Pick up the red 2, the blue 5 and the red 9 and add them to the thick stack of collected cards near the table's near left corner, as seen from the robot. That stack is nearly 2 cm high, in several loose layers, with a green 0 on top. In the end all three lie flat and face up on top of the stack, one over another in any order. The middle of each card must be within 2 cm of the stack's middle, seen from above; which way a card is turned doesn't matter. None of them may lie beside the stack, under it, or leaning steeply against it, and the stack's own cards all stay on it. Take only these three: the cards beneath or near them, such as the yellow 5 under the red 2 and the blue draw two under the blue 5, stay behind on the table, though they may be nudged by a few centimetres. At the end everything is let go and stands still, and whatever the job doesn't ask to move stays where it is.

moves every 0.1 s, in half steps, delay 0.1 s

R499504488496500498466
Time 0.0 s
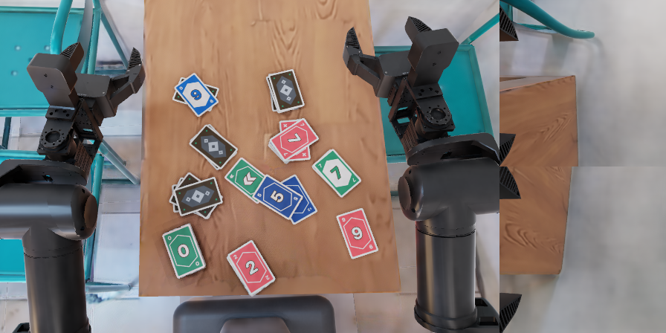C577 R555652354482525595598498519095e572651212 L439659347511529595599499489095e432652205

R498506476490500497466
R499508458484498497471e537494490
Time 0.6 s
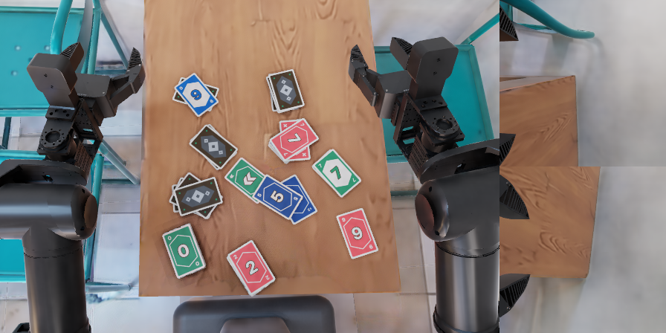C577 R554657341483544588598497520061e578650210 L439659347511529595599499489095e432652205

R498506436478498493500e511496507
R498506438478500493500e507498514
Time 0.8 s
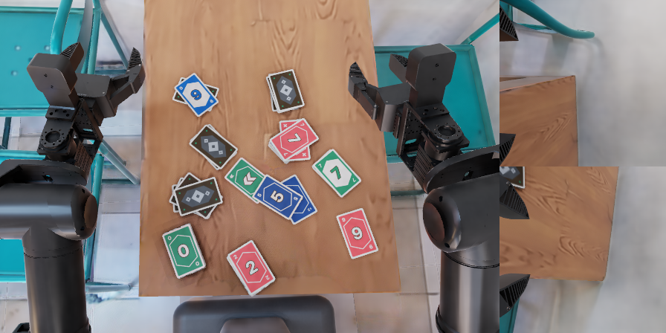C577 R554658333483553583598497522061e578649210 L439659347511529595599499489095e432652205

R500506440476500494500
R500504440476498494500
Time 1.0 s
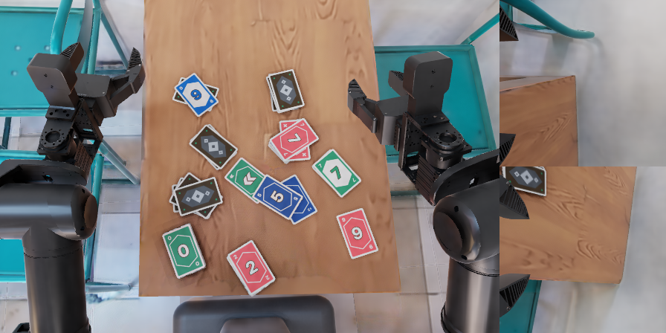C577 R553660326484561577597497522061e579649211 L439659347511529595599499489095e432652205

R500504440478498493500
R513514427469500492500e598456532
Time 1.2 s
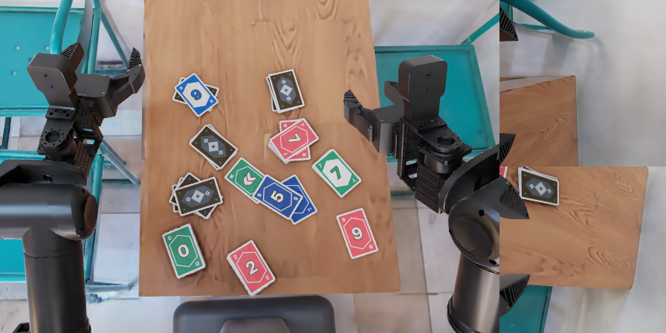C577 R551660322484566574597498524061e582648214 L439659347511529595599499489095e432652205

R512516411463500490500e590456530
R516514401459500491500e606442525
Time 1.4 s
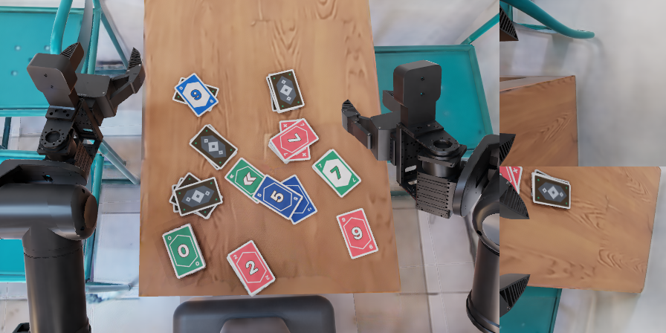C577 R551662318485570570597497524061e588646215 L439659347511529595599499489095e432652205

R517516393455500489500e620426520
R521522390453500487500e621416518
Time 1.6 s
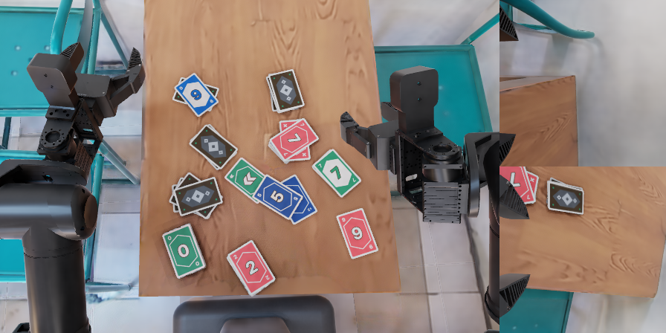C577 R550662311485575564597498525061e595642217 L439659347511529595599499489095e432652205

R521530392453500485500e609414517
R514530409461500487500e579426515
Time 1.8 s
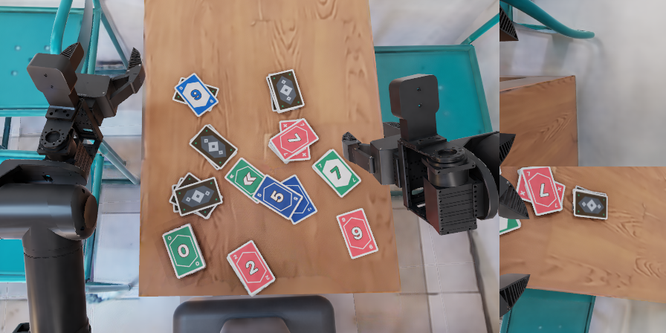C577 R551664301487585552597499526061e605635219 L439659347511529595599499489095e432652205

R503522426469498490500
R496516432473496492500
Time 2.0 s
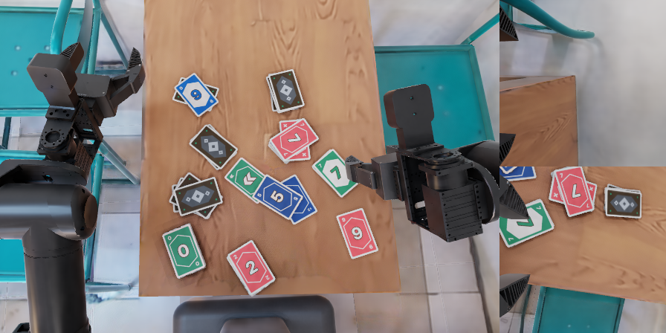C577 R552667292491591539597499525061e613627220 L439659347511529595599499489095e432652205

R498516434475496492500
R498514434474498494500
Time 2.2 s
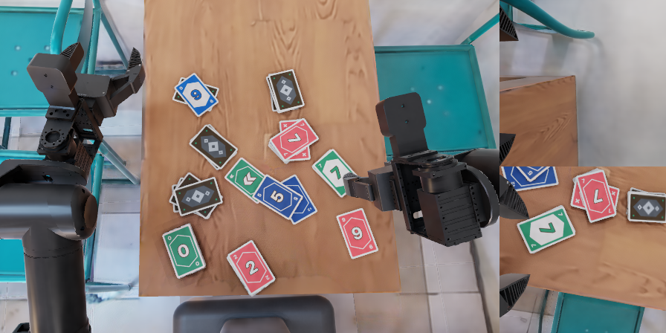C577 R551668285493595530596499527061e617621222 L439659347511529595599499489095e432652205

R498514434474498494500e530440526
R500518436475496492500e522448527
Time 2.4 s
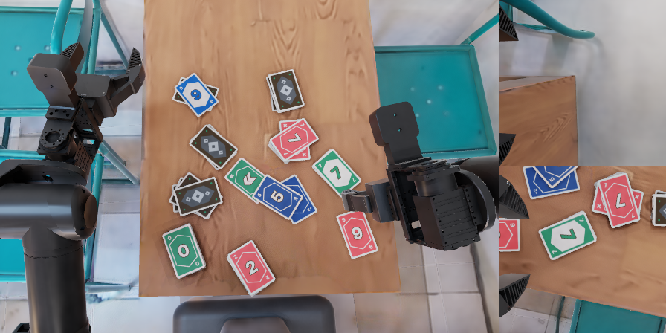C577 R551670278494598520596500527061e621616225 L439659347511529595599499489095e432652205

R500520436475496492500
R500512462486498495500
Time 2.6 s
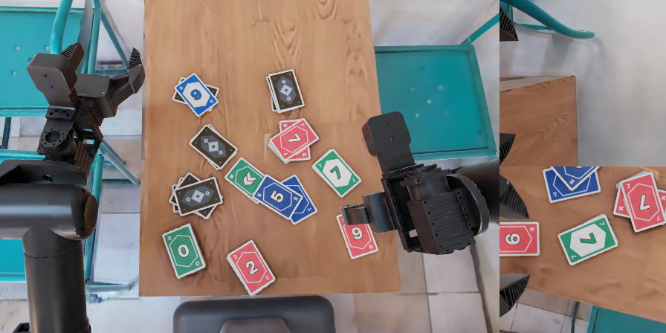C577 R551672271497599511596500528061e623611227 L439659347511529595599499489095e432652205

R500518474490500497500
R500526474490500499500e503486510
